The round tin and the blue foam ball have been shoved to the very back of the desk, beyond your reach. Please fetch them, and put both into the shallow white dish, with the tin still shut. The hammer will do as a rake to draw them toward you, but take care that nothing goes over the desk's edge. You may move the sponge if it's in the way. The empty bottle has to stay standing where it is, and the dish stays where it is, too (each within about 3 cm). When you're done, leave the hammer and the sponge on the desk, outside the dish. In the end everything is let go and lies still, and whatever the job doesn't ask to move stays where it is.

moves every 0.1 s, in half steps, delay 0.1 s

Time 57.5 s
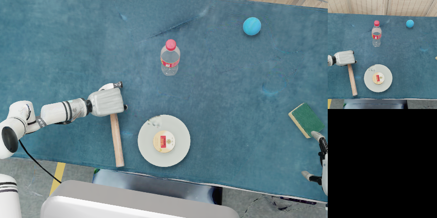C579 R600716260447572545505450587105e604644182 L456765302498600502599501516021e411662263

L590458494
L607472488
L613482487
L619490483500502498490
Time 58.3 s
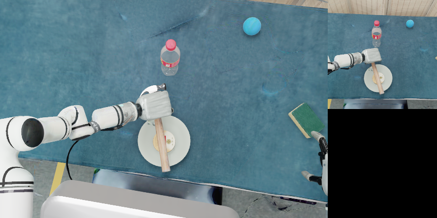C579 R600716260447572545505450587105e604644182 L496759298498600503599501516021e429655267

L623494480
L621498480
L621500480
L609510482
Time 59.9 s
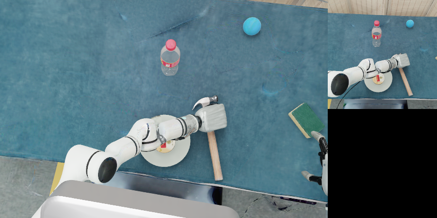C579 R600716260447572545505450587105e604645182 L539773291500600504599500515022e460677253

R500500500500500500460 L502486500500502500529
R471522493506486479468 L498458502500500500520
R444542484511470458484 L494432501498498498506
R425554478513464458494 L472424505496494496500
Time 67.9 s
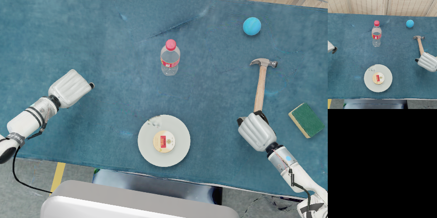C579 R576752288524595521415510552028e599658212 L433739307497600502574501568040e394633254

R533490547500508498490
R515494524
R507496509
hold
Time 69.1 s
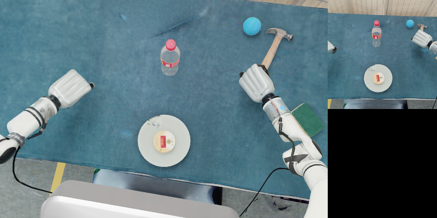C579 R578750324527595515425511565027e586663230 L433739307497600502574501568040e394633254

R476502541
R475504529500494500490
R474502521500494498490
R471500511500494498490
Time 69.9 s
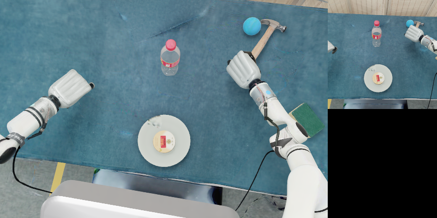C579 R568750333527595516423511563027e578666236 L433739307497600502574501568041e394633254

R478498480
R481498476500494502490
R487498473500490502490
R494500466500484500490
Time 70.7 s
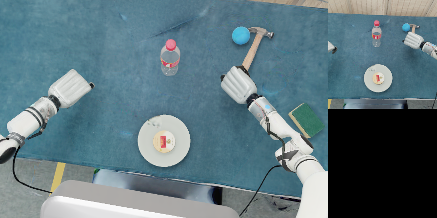C579 R563750321523595520414510550027e584663232 L433739307497600502574501568041e394633254

R504498465502480500490
R506500463502480500490
R504502461500480498490
R502502462500480500490
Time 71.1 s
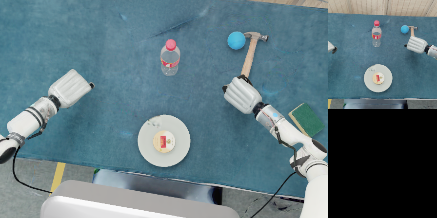C579 R564750314521595524408511538026e586663230 L433739307497600502574501568041e394633254

R504500461500480500490
R506502461500482500490
R504502461500482500490
R504502461498482500490
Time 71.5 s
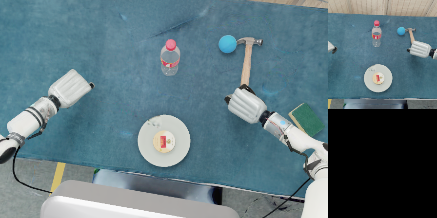C579 R565750307518595527404511526026e587664229 L433739307497600502574501568041e394633254

R501502460498484500490
R499504458500486500490
R499504458500486500490
R499502460500488500490
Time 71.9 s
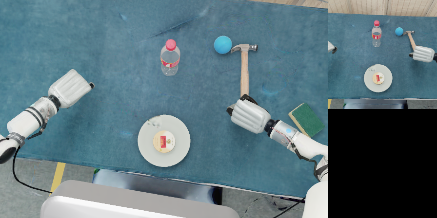C579 R566750298515595528402511515026e588666226 L433739307497600502574501568041e394633254

R497502458498490500490
R497502456498490500490
R499502458500490500490
R499500460498490500490
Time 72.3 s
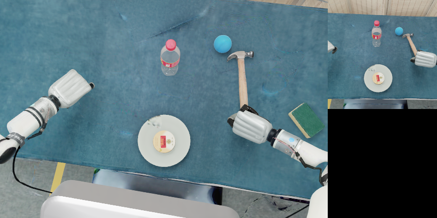C579 R566750292513595529401511509026e589666225 L433739307497600502574501568041e394633254

R500500462498490500490
R502500466500492500490
R502502468500492500490
R501500474498494500490
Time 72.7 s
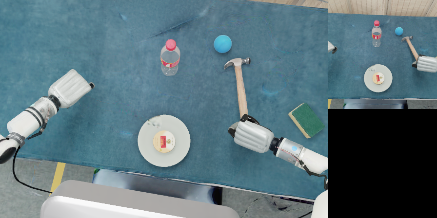C579 R566750285511595530401511503026e591665223 L433739307497600502574501568041e394633254

R501500476498494500490
R501500478498494500490
R503502477500494500490
R506502483500492500490
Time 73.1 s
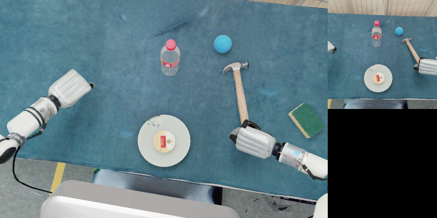C579 R566750281510595530401511499026e591666222 L433739307497600502574501568041e394633254

R511502487500488500490
R505502489500492500490
R495502491
R495502494
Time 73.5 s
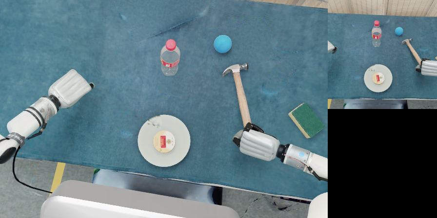C579 R568750279509595531401511494026e590670221 L433739307497600502574501568041e394633254

hold
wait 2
R503502508498508500490
R508504519498518500490
R509500541500522498490
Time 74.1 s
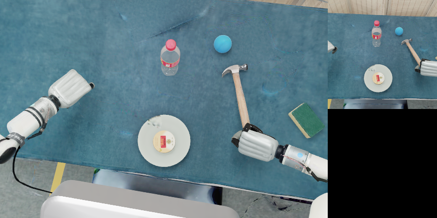C579 R567751279509595530401510497026e591668221 L433739307497600502574501568041e394633254

R506498556500524498490
R494494575502522500490
R486496586502520500490
R476496591502518500490
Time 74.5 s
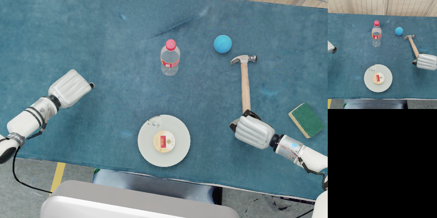C579 R567751291514595527401511512026e590664224 L433739307497600502574501568041e394633254

R469496586500516500490
R470496576502514500490
R471498566502510502490
R473498547
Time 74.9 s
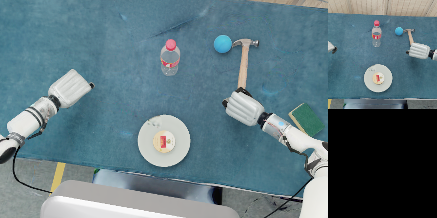C579 R561751308517595525403511524026e585665230 L433739307497600502574501568041e394633254

R474498537
R475498529
R474498523
R474496517502498500490
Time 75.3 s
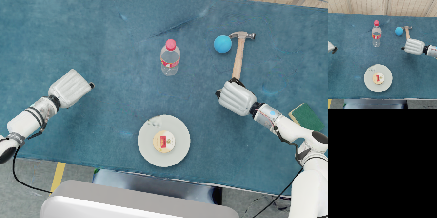C579 R557751314518595525404511524026e581667233 L433739307497600502574501568041e394633254

R472496515
R479496510
R490498503
hold
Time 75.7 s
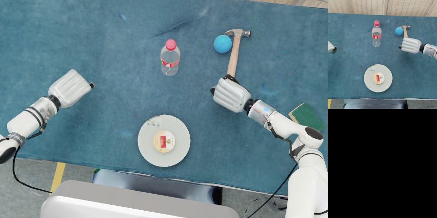C579 R554751316518595526403512523026e580666235 L433739307497600502574501568041e394633254

R496498502
R496498502
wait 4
R493498493
R486494487
R486494485
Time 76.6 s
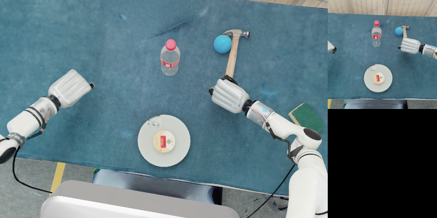C579 R552751315517595526403511523026e580666235 L433739307497600502574501568041e394633254

R488496487500498500490
R488498485
R488500483
R494500483500496500490
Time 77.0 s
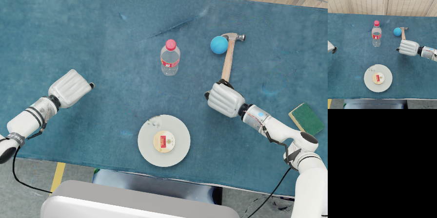C579 R548750311517595527403511521026e582662234 L433739307497600502574501568041e394633254

R498500482500492500490
R503500477500488498490
R507500475500486498490
R509502475500486498490
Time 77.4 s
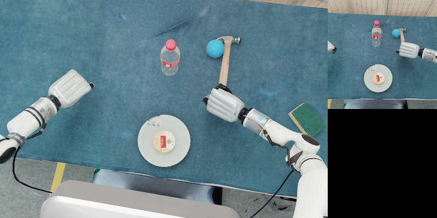C579 R547750308515595528402511516026e582662234 L433739307497600502574501568041e394633254

R509502475500486500490
R507502473498484500490
R509504473500484500490
R507504473500484500490
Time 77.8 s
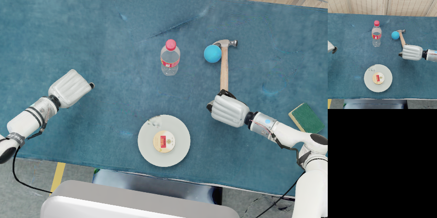C579 R550750304512595529401511506026e582665233 L433739307497600502574501568041e394633254

R507504471498486498490
R503504472500488498490
R503504473500488500490
R501504474498490500490
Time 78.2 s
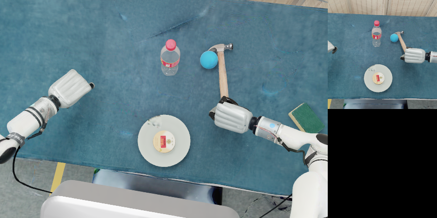C579 R550750299509595530401511496026e582667232 L433739307497600502574501568041e394633254

R497502472498492500490
R499502470498492498490
R503502472500492498490
R503502472500492500490
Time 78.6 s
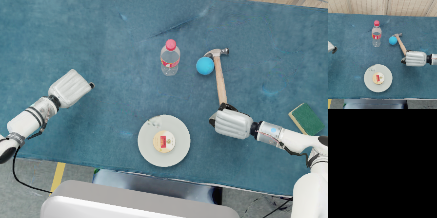C579 R550750294507595531401511490026e583668231 L433739307497600502574501568041e394633254

R501502472500492500490
R501502474500492498490
R501502474498494498490
R503502473498494500490
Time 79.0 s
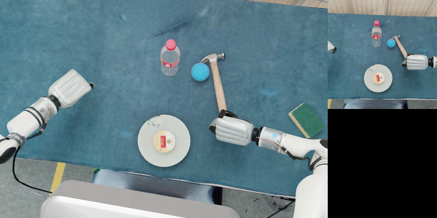C579 R549750289506595531402511485026e584667231 L433739307497600502574501568041e394633254

R505502475498494500490
R503502477500494498490
R502504480500494498490
R506502481498494498490
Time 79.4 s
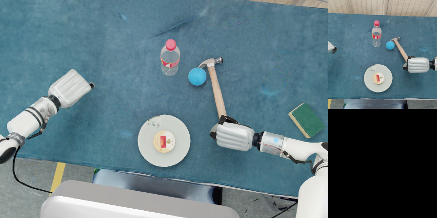C579 R549750285504595532402511481026e585666230 L433739307497600502574501568041e394633254

R508502481498494498490
R506504481500494500490
R506504483500494500490
R504502483498494500490
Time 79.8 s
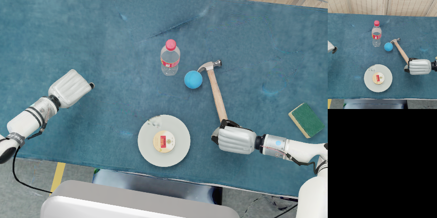C579 R550750282503595532403511477026e585667229 L433739307497600502574501568041e394633254

R502502486498494498490
R503504490
R501504492
R501502494
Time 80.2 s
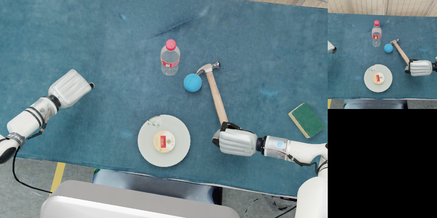C579 R550750281503595532404511475026e585668229 L433739307497600502574501568041e394633254

R502502496
R504502496
R504502496
R504502496
hold
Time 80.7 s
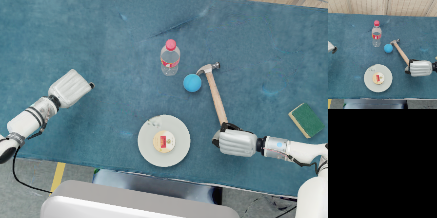C579 R550750280503595531404511474026e585668229 L433739307497600502574501568041e394633254

hold
hold
hold
hold
hold
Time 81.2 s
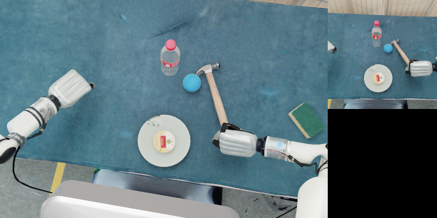C579 R550750280503595531404511474026e585668229 L433739307497600502574501568041e394633254

hold
hold
R508512499504506502490
R518524500510512503490
R512536481516520502490
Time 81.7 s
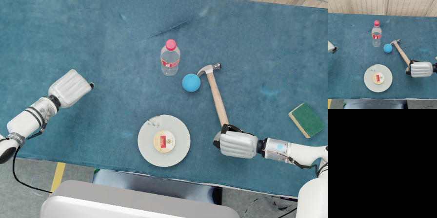C579 R552752279503594533404511476026e586669227 L433739307497600502574501568041e394633254

R502542462520524502490
R489552441521528504490
R487560435524530501490
R484562443522524501490
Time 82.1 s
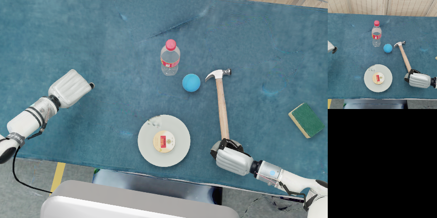C579 R551762269509587548401514494026e590675217 L433739307497600502574501568041e394633254

R487562459522518501490
R492544481516512500490
R493526489508508503490
R500508502506504501490
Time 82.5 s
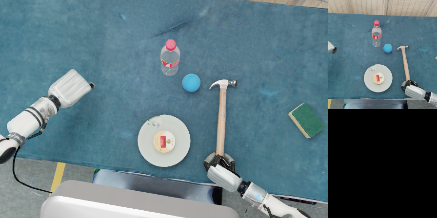C579 R549773261514580558401514506025e586689204 L433739307497600502574501568041e394633254

R498500504
R501498506
R501498506
R503498506
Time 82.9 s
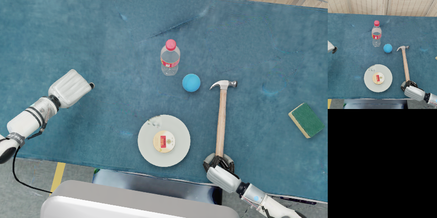C579 R548773261515580559401513507025e584692203 L433739307497600502574501568042e394633254

R503498506
R502498504
R502498504
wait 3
R500490500500500500540
R500480500500500500540
R500456504498502500540
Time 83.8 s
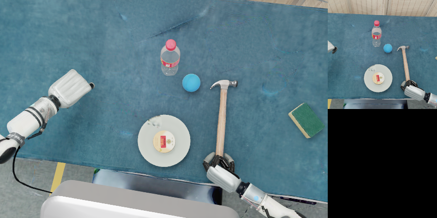C579 R548772262515579559401513507040e586689203 L433739307497600502574501568042e394633254

R498436504496504502536
R496438521493516509527
R491452531490526515512
R483466546484538522500
